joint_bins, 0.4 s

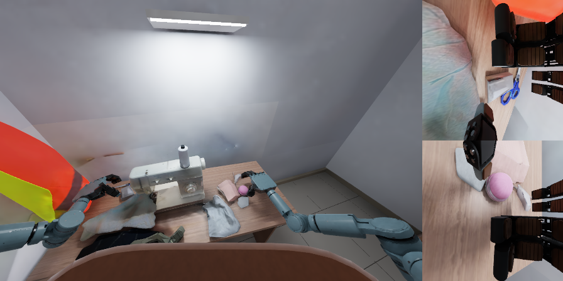R joints 143 -60 -25 68 -63 -59 -28, 510 -231 57, 1 19 -98, -99 15 2, 101, tips -75 -57 119, -105 -171 114, -81 -184 110, -14 -82 62, 5 -92 53. L joints -148 -34 21 90 37 -69 28, 469 561 92, 8 -36 -93, 76 63 -18, 97, tips -77 62 115, -97 172 112, -73 184 109, -12 82 59, 8 92 54. Torso joints 136. Base. Camera 54 0 711, 84 0 -55, 0 -100 -1

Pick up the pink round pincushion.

124 122 124 114 123 123 136 162 128 127 127 131 133 130 131 133 130 128 128 128 128 128 128 128 128 128 128 128 128 128 173 128 128 128 128 128 128 128 128 128 128 128 128 128 128 128 128 128 128 128
